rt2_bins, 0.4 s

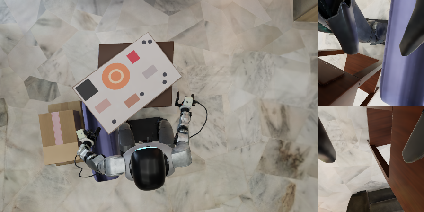R 296 -259 658, 88 -20 -44, 25 97 5, 78. L 147 299 627, 64 -26 -72, -20 85 -49, 54. Camera 160 -4 2010, 6 -7 -100, -12 -99 6

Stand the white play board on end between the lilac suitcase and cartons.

0 128 128 128 128 128 128 0 129 132 145 102 115 142 104
